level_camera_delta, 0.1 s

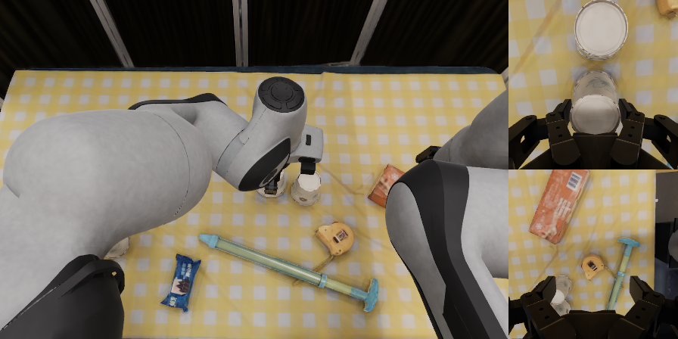R 260 577 159, 0 100 -1, -11 -1 -99, 85. L 40 788 301, 0 100 0, -10 0 -99, 56. Camera 872, 0 93 37, 100 0 0

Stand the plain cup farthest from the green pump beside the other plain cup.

L506509501500500500499
